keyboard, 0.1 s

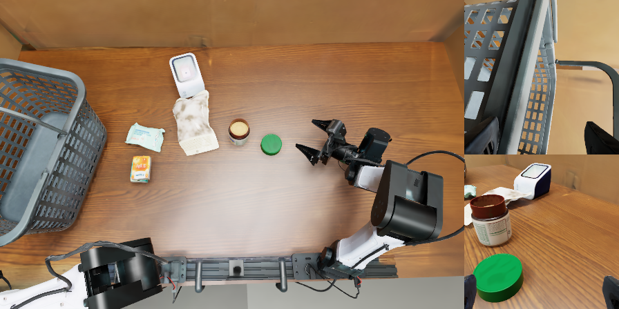R 225 808 325, -80 18 56, 58 2 82, 92. L -544 600 7, -54 22 81, -17 -97 15, 55. Camera 902, 0 95 31, 100 0 0

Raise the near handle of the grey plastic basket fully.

L> x1
